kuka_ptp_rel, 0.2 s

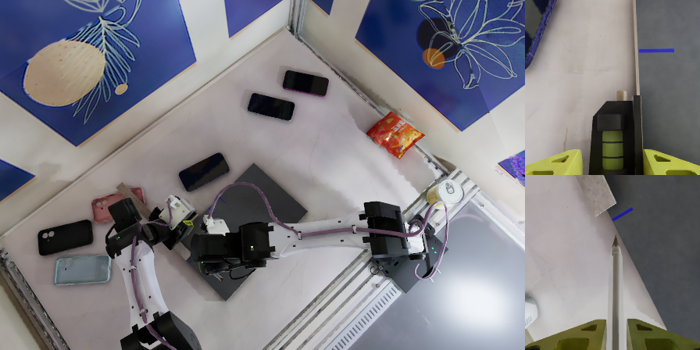R joints 53 123 103 -39 -7 81, 313 136 112, 21 49 -84, -39 -75 -53, 7. L joints -11 134 107 -52 36 72, 462 115 46, 3 -60 -80, -100 -8 2, 28. Camera 195 58 999, 22 -20 -96, -66 -75 0

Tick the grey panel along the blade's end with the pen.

R: GRIP(0.0)
L: PTP_REL {A1 0.08, A2 -0.24, A3 -0.58, A4 0.74, A5 0.24, A6 -0.02}
L: GRIP(0.0)
